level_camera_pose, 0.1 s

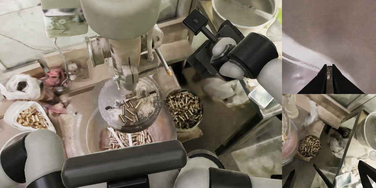R 174 584 404, -10 80 59, 70 -37 61, 89. L -442 1155 219, 40 89 22, 48 0 -88, 8. Camera 1203, 0 91 42, 100 0 0
R544646351490580559570463561089 L390789305540589522548500412008

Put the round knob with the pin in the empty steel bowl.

L390790305541589522547500412000
